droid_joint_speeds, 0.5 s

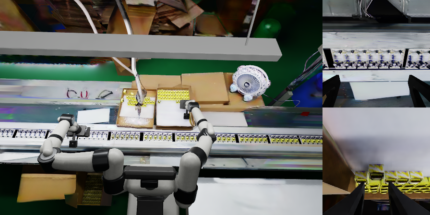R joints -45 24 -48 -52 -110 -30 -15, 621 -226 35, 58 0 -81, 0 100 0, 31. L joints -43 84 -54 -92 -103 -61 8, 308 479 119, 0 1 -100, -1 100 1, 89. Camera -111 -29 1288, 48 -1 -88, 2 -100 2

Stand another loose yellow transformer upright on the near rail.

[0.03, -0.09, 0.06, 0.15, -0.17, 0.05, 0.11, 0.59, 0.00, 0.00, 0.00, 0.00, 0.00, 0.00, 0.00, 0.01]
